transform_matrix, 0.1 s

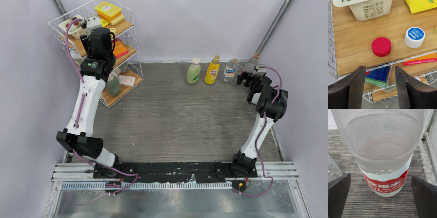R 572 -475 60, 99 1 -14, 0 -100 -4, 87. L 424 336 436, 83 52 -20, 52 -85 -6, 43. Camera -180 43 959, 50 1 -87, 0 -100 -1
right matrix: 0.143 0.002 0.990 0.572 -0.041 -0.999 0.008 -0.475 0.989 -0.042 -0.143 0.060; gripper: 0.087
left matrix: 0.203 0.521 0.829 0.424 0.056 -0.851 0.521 0.336 0.978 -0.059 -0.202 0.436; gripper: 0.043

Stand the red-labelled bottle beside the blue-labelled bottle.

right matrix: 0.203 0.010 0.979 0.528 -0.009 -1.000 0.012 -0.477 0.979 -0.011 -0.203 0.104
left matrix: 0.129 0.537 0.834 0.388 0.074 -0.844 0.532 0.316 0.989 -0.006 -0.148 0.460; gripper: 0.076
